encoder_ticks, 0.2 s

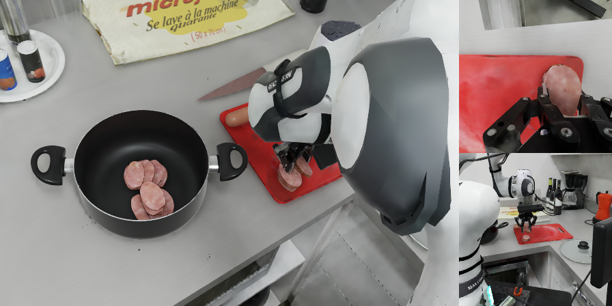R joints -3 21 -2 -129 -1 150 -30, 536 -51 66, 0 -1 -100, -43 90 -1, 34. Camera 9 199 857, 57 -12 -81, -6 -99 10
2014,2282,2020,575,2037,3760,1707,34

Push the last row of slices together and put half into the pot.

2009,2267,2026,570,2045,3750,1693,0
